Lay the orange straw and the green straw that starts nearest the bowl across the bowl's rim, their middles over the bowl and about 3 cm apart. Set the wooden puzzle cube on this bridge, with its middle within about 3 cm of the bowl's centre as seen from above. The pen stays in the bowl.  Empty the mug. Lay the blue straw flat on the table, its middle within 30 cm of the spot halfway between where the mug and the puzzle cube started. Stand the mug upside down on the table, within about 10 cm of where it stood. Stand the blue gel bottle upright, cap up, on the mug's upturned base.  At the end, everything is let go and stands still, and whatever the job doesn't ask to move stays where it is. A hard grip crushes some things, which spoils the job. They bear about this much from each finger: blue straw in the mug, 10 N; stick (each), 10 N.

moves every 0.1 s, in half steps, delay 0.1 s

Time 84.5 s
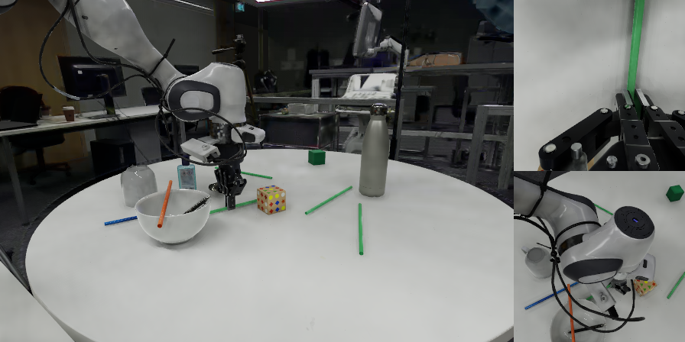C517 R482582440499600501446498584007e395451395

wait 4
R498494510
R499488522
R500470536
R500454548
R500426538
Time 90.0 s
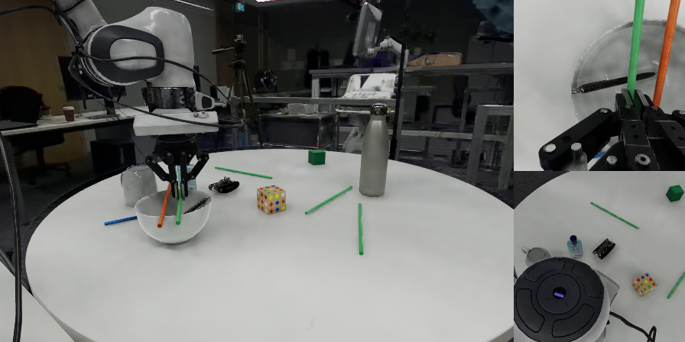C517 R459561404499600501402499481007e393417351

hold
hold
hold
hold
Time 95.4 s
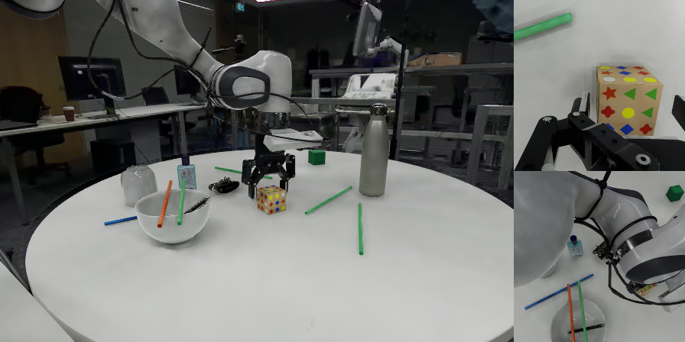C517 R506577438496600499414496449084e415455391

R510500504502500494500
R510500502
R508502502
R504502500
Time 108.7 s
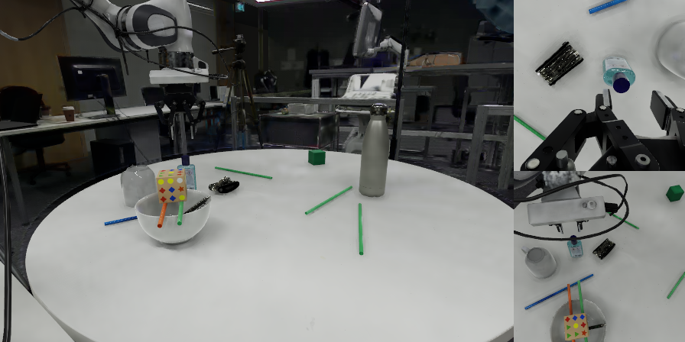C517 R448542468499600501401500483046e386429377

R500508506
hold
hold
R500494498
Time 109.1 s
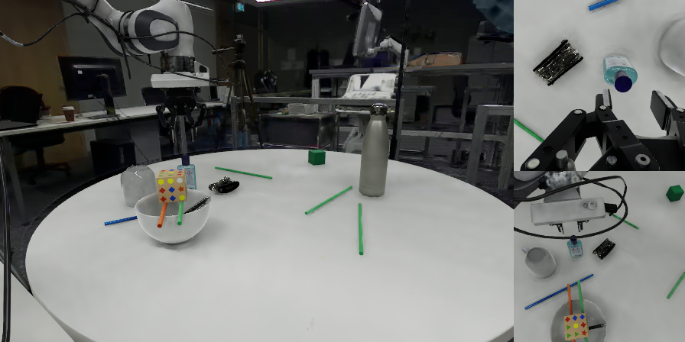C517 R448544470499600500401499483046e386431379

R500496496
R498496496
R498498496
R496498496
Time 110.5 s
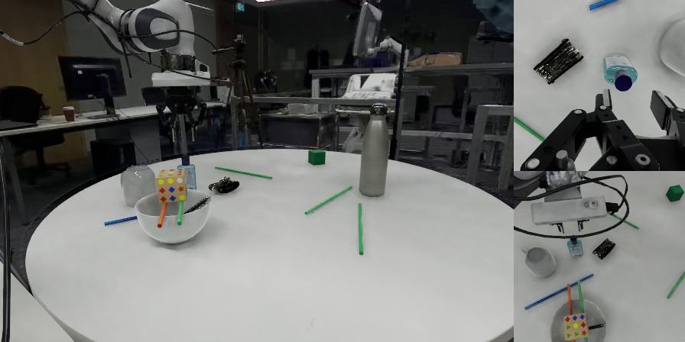C517 R448544470499600500402499483046e386431379

hold
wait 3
R500510502
R500520502
R502542504
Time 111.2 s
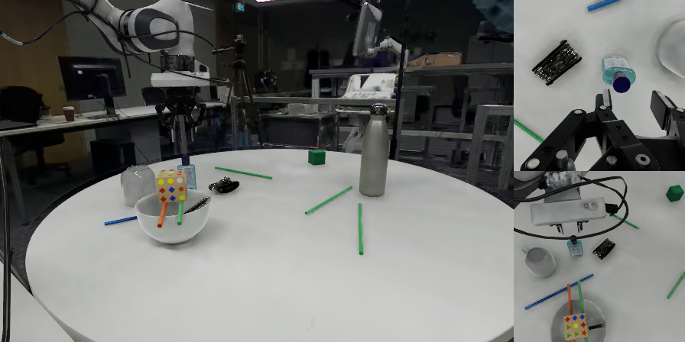C517 R447544469498600500402498483046e386431379

R504562506
R510576510
R516584509
R521574511
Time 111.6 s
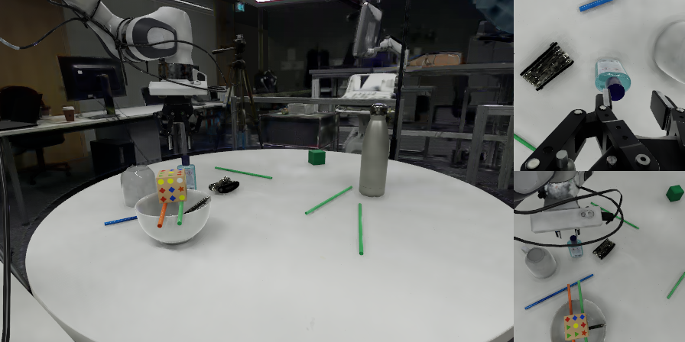C517 R445550468497600500402497482046e386432380

R523562511
R523540513
R518534509
R518534507
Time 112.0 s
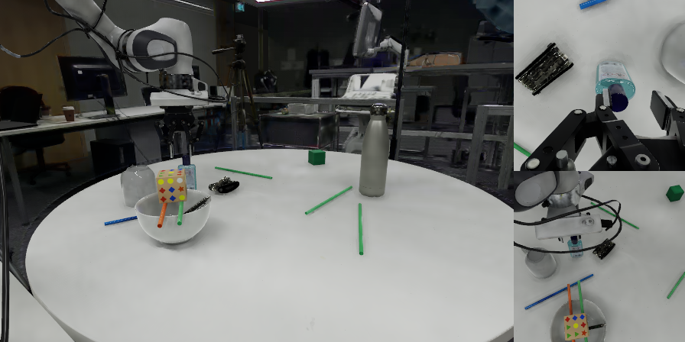C517 R445555469497600500402497482046e386434383

R518534507
R518532507
R518524509
R517516511
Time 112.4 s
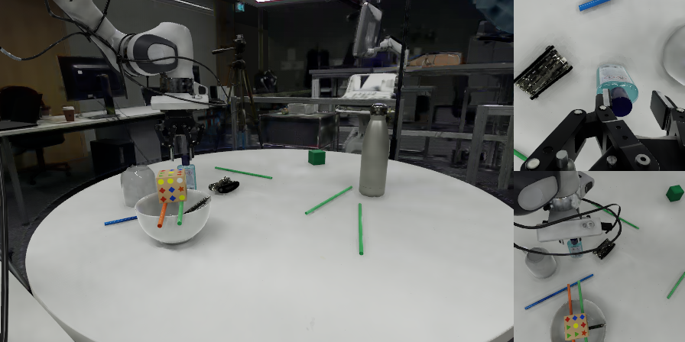C517 R446558468498600500402497483046e386435384

R513506511
R509498512
R504494510
R500496506
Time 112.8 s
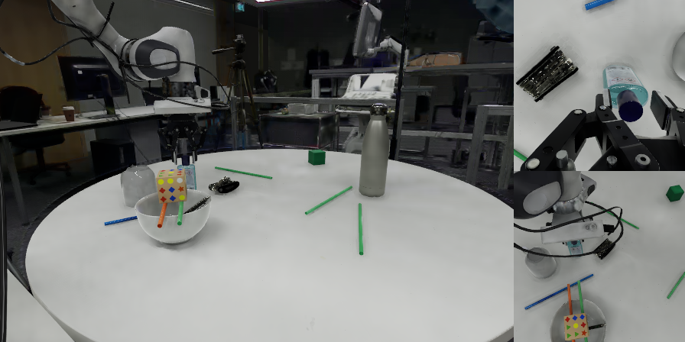C517 R448560469499600500402499483046e386437385

hold
hold
hold
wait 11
R500498498500500500460
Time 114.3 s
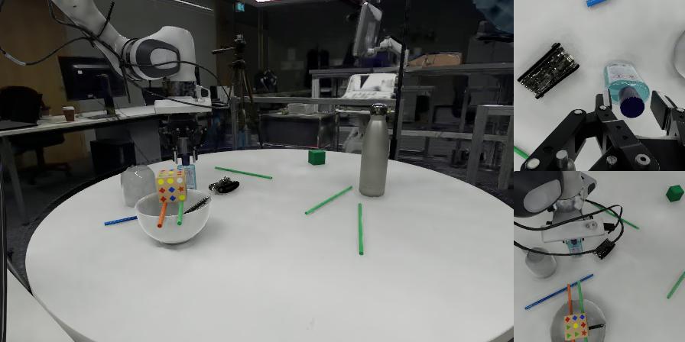C517 R448560470499600500402499483046e386437385

R500496498500500500460
R500496498500500500460
R500496498500500500467
R500496498500500500476
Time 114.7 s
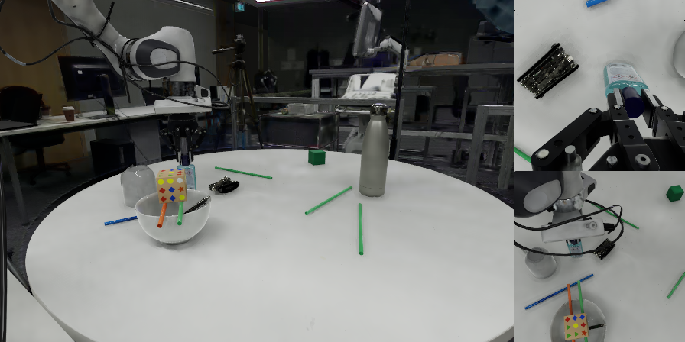C517 R448560470499600500402499483023e386437385

R500496498500500500477
R500496498500500500477
hold
hold
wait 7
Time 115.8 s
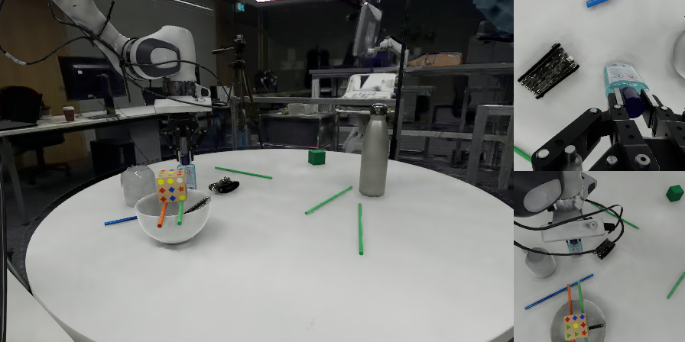C517 R448559470499600500402499483023e387437385

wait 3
R500490498
R500476498
R500450498
R500426500
R494396498
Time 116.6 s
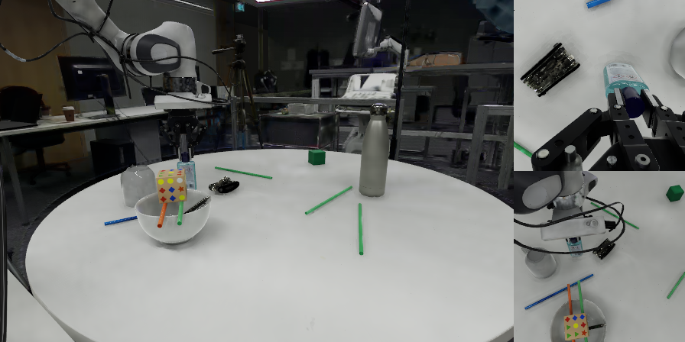C517 R448556469498600501402498482023e387435383

R490374498
R466370490
R443374480
R410402464
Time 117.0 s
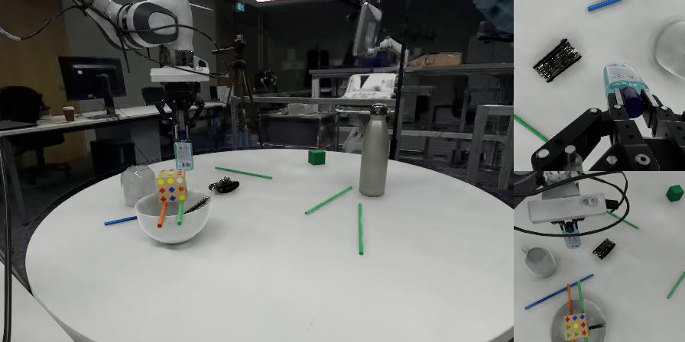C517 R446538469498600500402498481023e386428375

R386430449
R375460439
R373476436
R395496445
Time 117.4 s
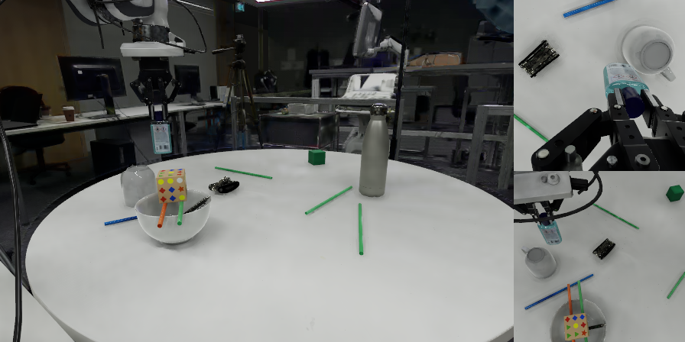C517 R434527464499600499402499481023e384421364

R416510456506504500490
R449526474508504498490
R471538489508504498490
R488530501506504496490
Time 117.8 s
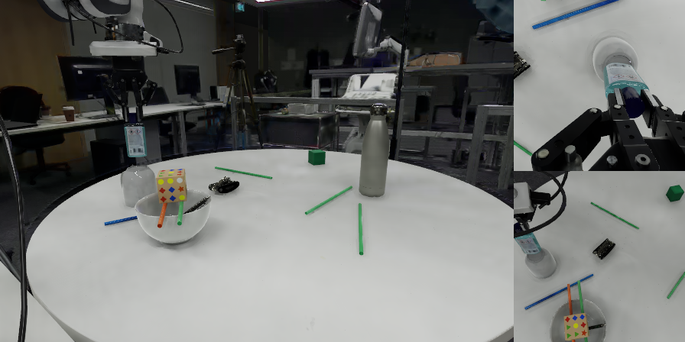C517 R419528456497600498402497481023e385416352

R496518508506502496490
R497508516506502496490
R499502520508502496490
R499502520508502496490
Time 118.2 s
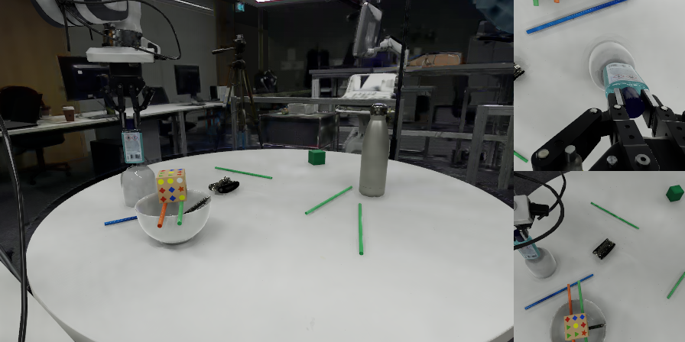C517 R418531454497600497402496482023e386416352

R499502518508502496490
R497502514506504496490
R498502508
hold
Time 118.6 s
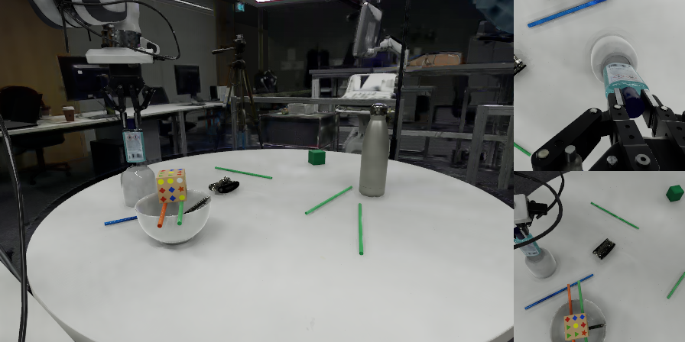C517 R418531456498600501402498482023e385416352

hold
hold
hold
hold
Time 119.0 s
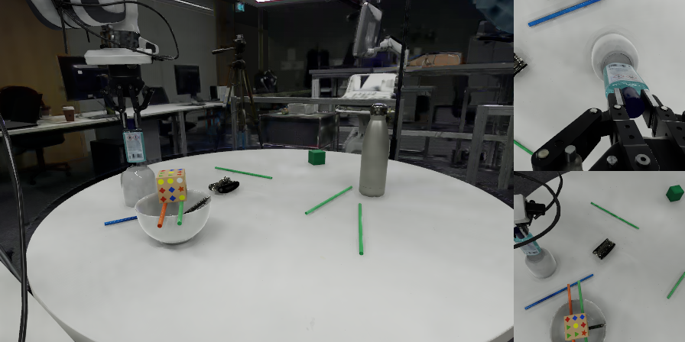C517 R418531456499600501401499483023e385416352

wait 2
R502506498
R502512498
R502516498
R502520500
R502522500
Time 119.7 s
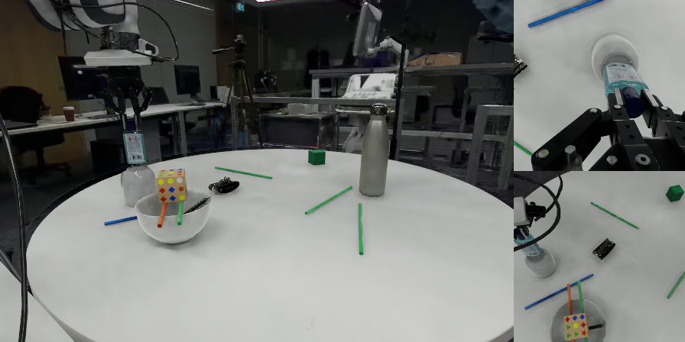C517 R418532456499600501401499483023e385416352

R502522502
R502518504
R502514506
R502510506
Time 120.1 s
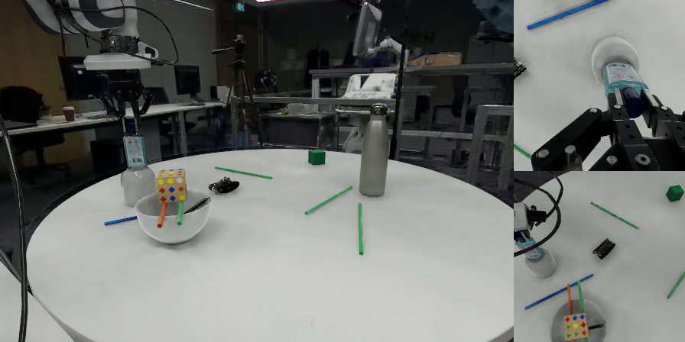C517 R418534455500600501401500483023e385416352

R502508508
R500506506
R502504506
R502502506
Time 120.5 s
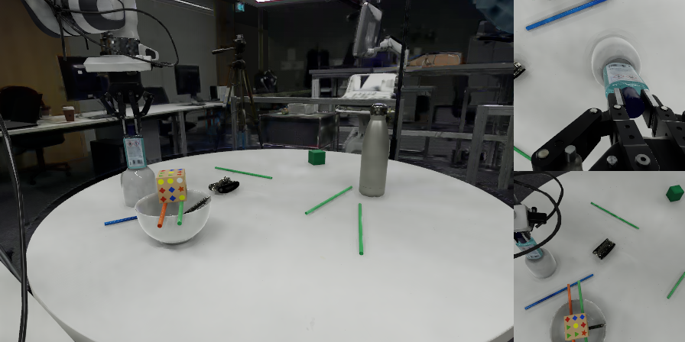C517 R418535455499600501401500484023e385416353

R502498506
R504496504
R504496504
R502498502
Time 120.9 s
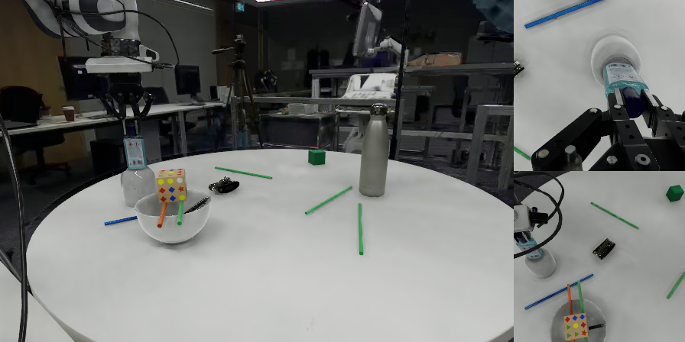C517 R418535456499600501401499483023e384417353

hold
hold
R498498498498500500537
R498498498498500500537
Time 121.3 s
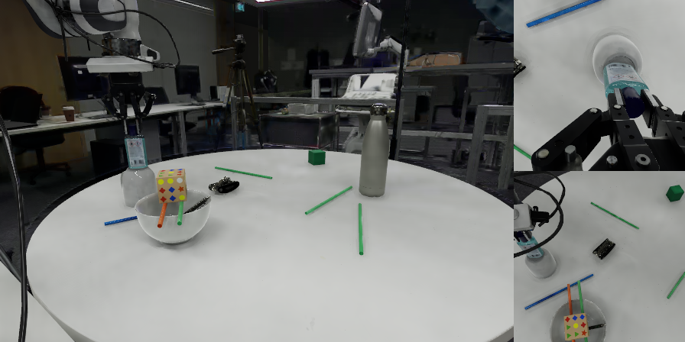C517 R418535456499600501401500483023e384417354

R498498498498500500536
R498498496498500500528
R498490494498500502519
R500478494498500502510
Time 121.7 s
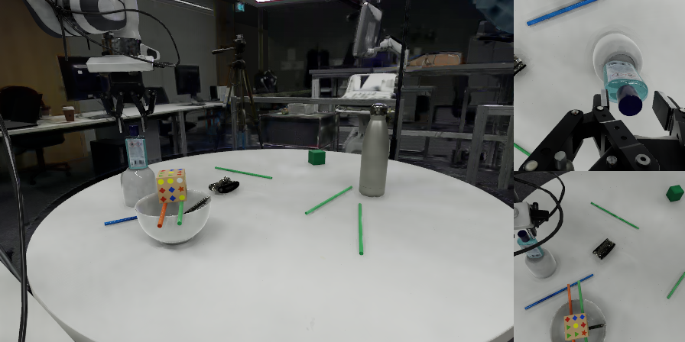C517 R418535457499600502401500483054e384417354

R500456494
R500438494
R498420492
R499410488
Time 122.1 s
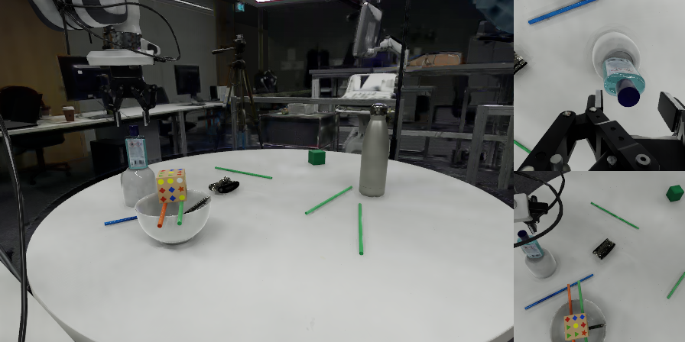C517 R418530457498600501402499482060e385416353

R499420486
R499434486
R499460484
R499478486
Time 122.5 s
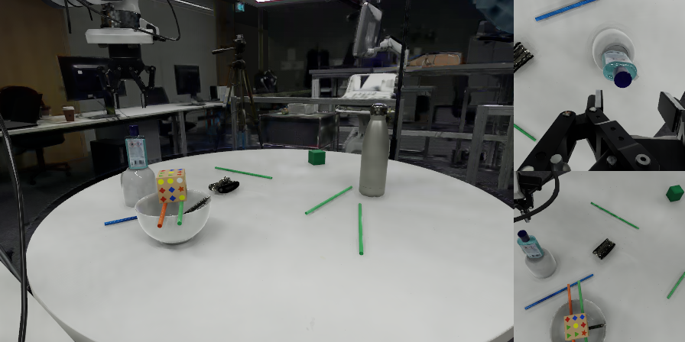C517 R418519458497600502402498481060e387415348

R499490486
R499496486
R499496488
R499496488
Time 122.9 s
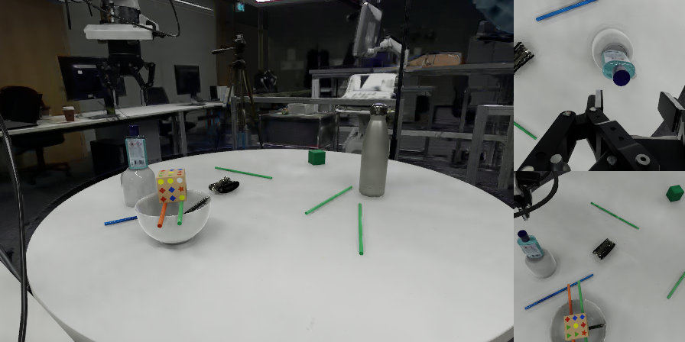C517 R418518457497600502402498482060e388415347

R498494490
R496496490
R496498492
R496500494
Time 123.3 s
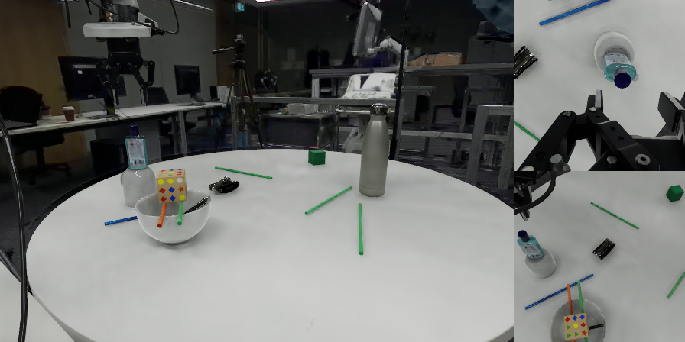C517 R419517457499600501401499483060e388415346

R496504496
R496504496
R496504498
hold
